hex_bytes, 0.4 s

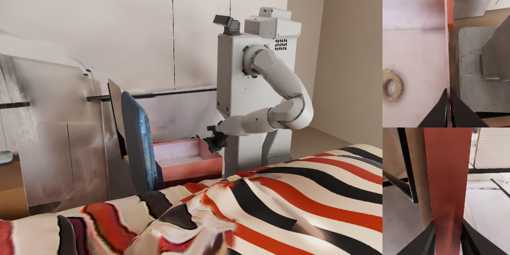R -36 940 2238, -94 0 -33, 1 -100 -1, 31. L 112 789 1796, -24 80 56, 93 2 37, 4. Camera 958, 0 34 94, 100 0 0

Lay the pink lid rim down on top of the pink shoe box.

7E39D68467428419BFFFF800800800800800800FFF
